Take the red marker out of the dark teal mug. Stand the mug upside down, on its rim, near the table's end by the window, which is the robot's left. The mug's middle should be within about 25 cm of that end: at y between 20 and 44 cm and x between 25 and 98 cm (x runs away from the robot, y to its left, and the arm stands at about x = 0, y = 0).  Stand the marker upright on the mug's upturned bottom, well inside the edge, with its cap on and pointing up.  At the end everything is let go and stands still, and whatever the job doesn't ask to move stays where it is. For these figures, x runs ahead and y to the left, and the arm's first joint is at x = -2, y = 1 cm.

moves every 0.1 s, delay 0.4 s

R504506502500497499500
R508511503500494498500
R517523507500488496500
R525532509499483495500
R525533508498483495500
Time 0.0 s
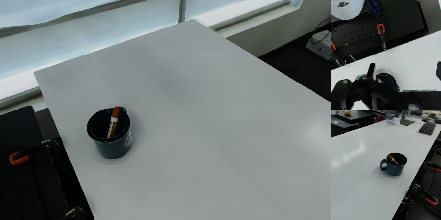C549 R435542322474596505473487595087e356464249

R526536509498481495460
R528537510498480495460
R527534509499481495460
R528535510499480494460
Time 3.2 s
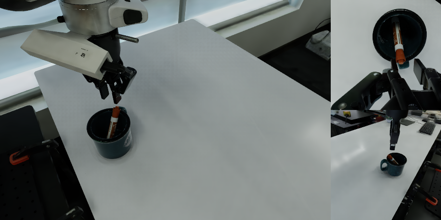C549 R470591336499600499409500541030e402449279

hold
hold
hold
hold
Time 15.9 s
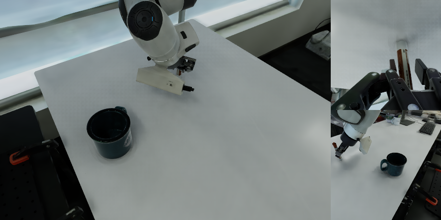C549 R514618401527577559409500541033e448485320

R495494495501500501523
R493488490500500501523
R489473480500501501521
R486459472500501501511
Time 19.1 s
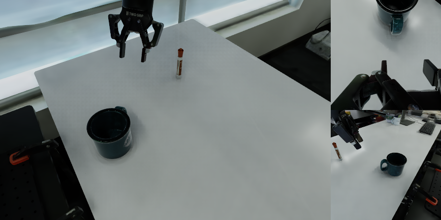C549 R478588368485589456403497526056e423467318

R501535497484498500500
R503534498489499499500
R506529500494500498500
R506524502497500498500
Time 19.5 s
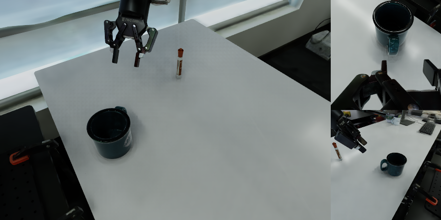C549 R474590364483574435403497523056e425475328

R506521503
R507519505
R508519505500500497500
R508517507501500497500
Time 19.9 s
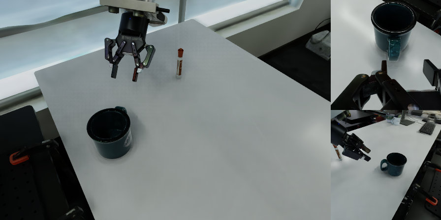C549 R473600361482567428402498522056e426483334

R508518506501500497500
R508519506501500497500
R507520506501500497500
R507520506501500497500
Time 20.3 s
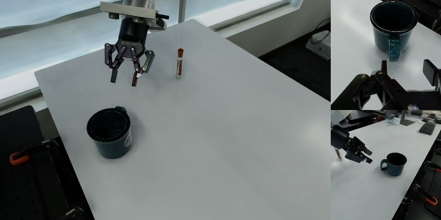C549 R472602360482565426403497522056e427485335

R507518506502500497500
R507515507502500497500
R507513507502500497500
R506511507501500497500
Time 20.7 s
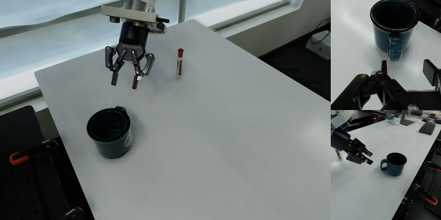C549 R472604359482565426402498522056e427486336

R506511507501500497500
R506511507501500497500
R505510506
R505507505
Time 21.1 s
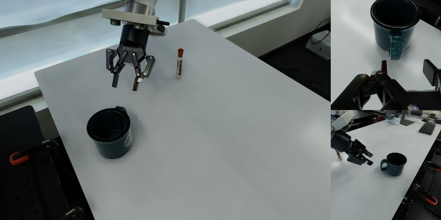C549 R473606359482565426402498522056e428486336

R504504504
R502501503
hold
hold
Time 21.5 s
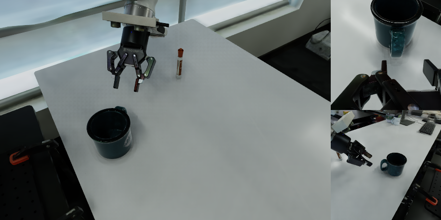C549 R473608360483566427402499522056e428487337

R499498499
R499498498
R499498498
R499498498
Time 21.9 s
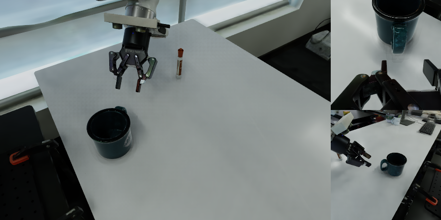C549 R474609361484566427402500522056e429488337

R499499498
R499499498
R499499498
R499498498
R498505491
R497511485500501500500
R495520475
R495528468501502500500
R494530467
R494529468
R495524474
R495519480
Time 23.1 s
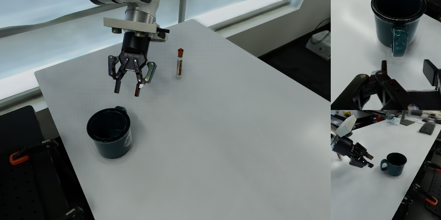C549 R473611357483565426403500523056e429488337

R497512488
R499506494
R501502498502500498500
R502501499502500498500
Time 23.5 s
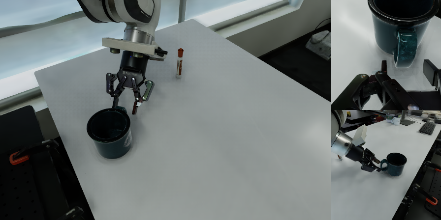C549 R471620348481565426403499524056e431488336

R501499499502500498460
R500498499501500499460
R500497499501500499460
R500497499501500500460
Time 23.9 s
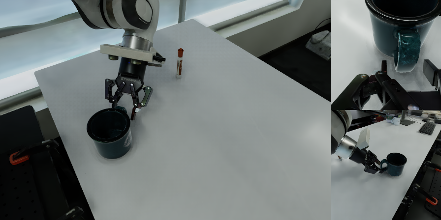C549 R471622346481565426403499524056e431488336

R500498500500500500467
R499499500500500500475
R499499500499500500475
R499499500499500500475
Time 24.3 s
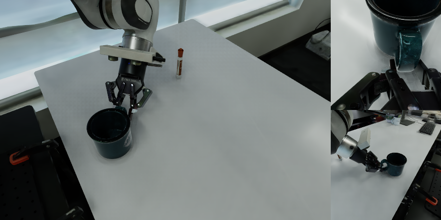C549 R471622346482566427403500524029e431488336

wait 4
R500492497
R499485494
R497472488
R495459483
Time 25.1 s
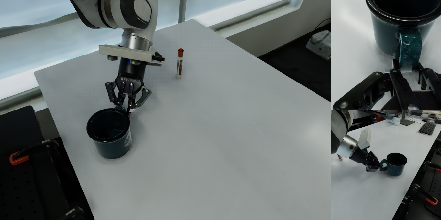C549 R471622346482567428403500524025e430486335

R494448480
R493442478
R492436477
R491433476
R491434477
R491436479
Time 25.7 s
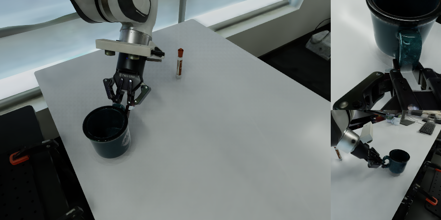C549 R471615343482567428403501525025e428481331

R493448483
R494459486
R496473490
R498483493499498503490
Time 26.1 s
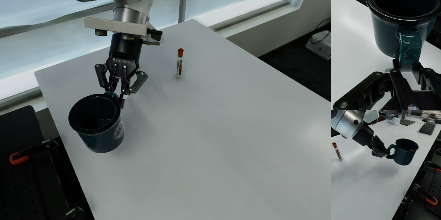C549 R470599338482567428403502526025e424470323

R499489495499498503490
R500491496499498503490
R501491497499498502490
R501491498499498502490
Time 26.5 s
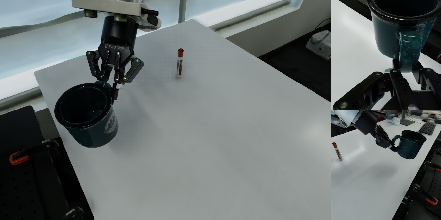C549 R468589335482568429403502526025e421464316

R502491498
R501492499
R501495500
R501497501
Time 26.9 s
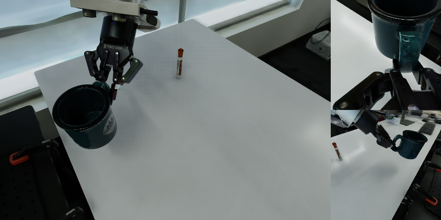C549 R468589334482567428403501526025e421464315

hold
R501501501
R501501501
R501501501
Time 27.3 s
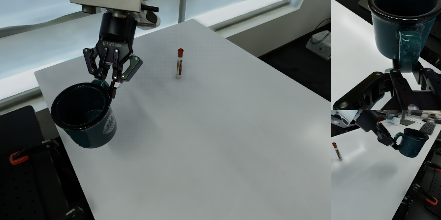C549 R468586333482567428403500524025e421463314

R501501501
R501501501
R501502501
R501502501
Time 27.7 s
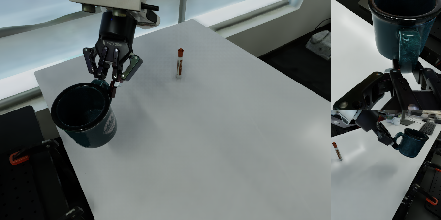C549 R468586333482567428403500524025e420463314

hold
hold
hold
hold
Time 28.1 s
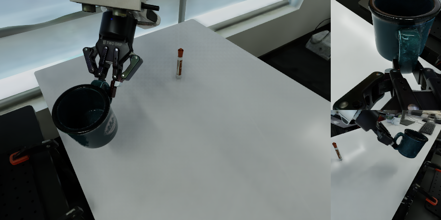C549 R468586333482567428403500524025e420463314

hold
hold
hold
hold
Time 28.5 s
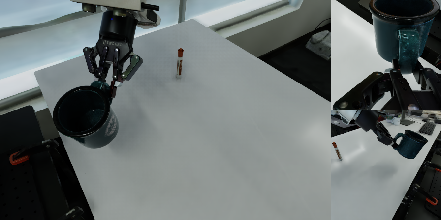C549 R468586334482567428403500524025e421463314

hold
hold
hold
hold
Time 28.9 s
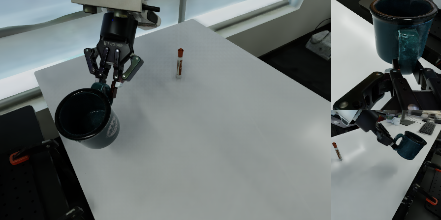C549 R468587334482566427403500524025e421463315

hold
hold
hold
hold
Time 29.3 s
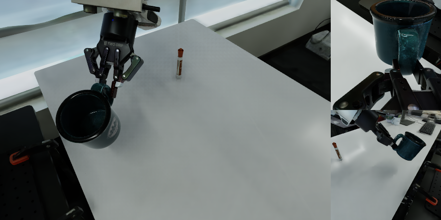C549 R468587334482566427403500524025e421463315

hold
hold
hold
hold
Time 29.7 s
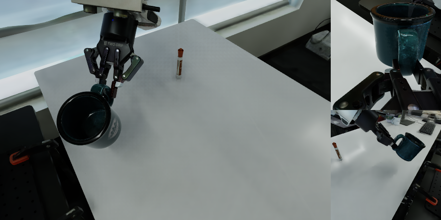C549 R468587334482566427403500524025e421463315

hold
hold
R499499504503499500490
R499500507505498499490
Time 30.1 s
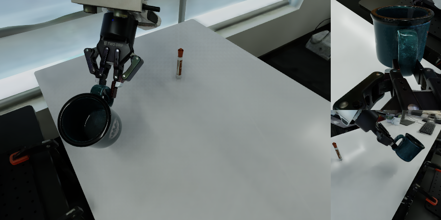C549 R468587334482566427403500524024e421463315

R498500517512494498490
R497501527519491496490
R495501533524488496490
R492499533527487496490
R490499532528487497490
R490499531528487498490
R490499531529487499490
R489500532529487499490
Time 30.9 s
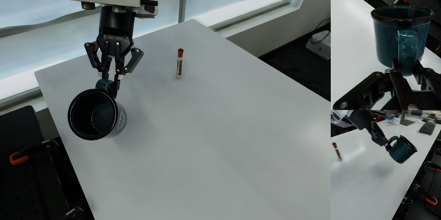C549 R469587342489576436402500518024e418461311

R489500534530487501490
R488499534530488502490
R489498535530488502490
R491497535530488502490
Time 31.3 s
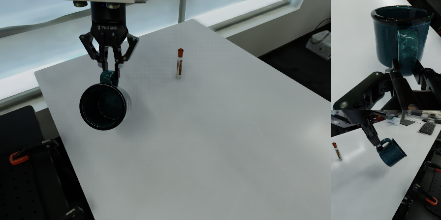C549 R468587350497588453400501506024e414456304

R492497535530488503490
R493496535530488503490
R495495535529488503490
R497494535529489503490
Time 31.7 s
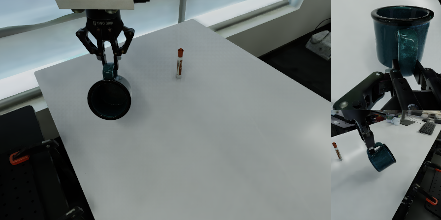C549 R466588361501597476400499494024e411453297

R499493535529489503490
R501493535528490503490
R504495535527490503490
R507497535526490503490
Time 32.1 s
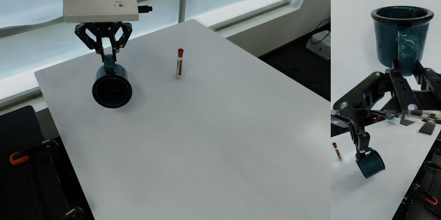C549 R463589372495600505402496480024e410452294

R511500538525491503490
R512502541525491504490
R511504546524491506490
R511506549523491507490
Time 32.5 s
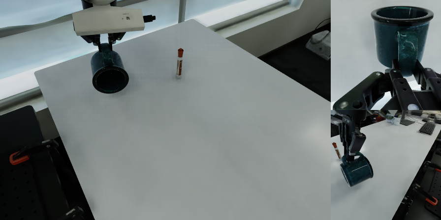C549 R458587383484594531406494467024e410452295

R511509552522492508490
R511512553521493509490
R512512543516495507490
R513514540515496507490
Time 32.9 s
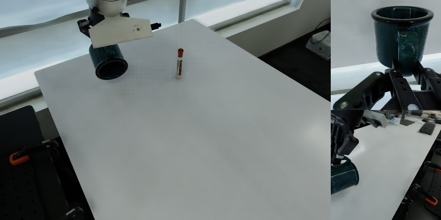C549 R457587394472582550411497455024e414455300

R513515539515496507490
R518518525512498506490
R524522510509500504490
R529524494506502502490
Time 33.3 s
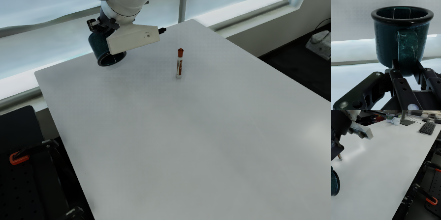C549 R455588407458568560417498445024e422461309

R529522485504503501490
R529520480503504500490
R528518479502504500490
R527518477501504500490
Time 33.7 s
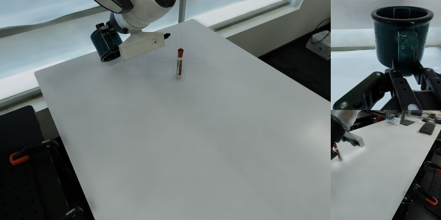C549 R457592414450559564420498440024e429467315

R527520475500503499490
R527526473499503499490
R527531471498503498490
R527537469498502498490
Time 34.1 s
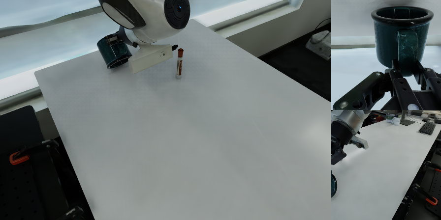C549 R462596409450556566420499440024e434470315

R527543467497502497490
R523541471496502497490
R521544472495502497490
R518544475495502497490
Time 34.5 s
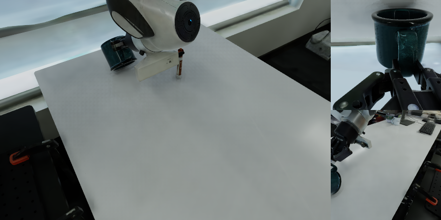C549 R467597404449553568420500440025e437471314

R515542478495501497490
R513543479494501497490
R512543480494501497490
R510543481494501497490
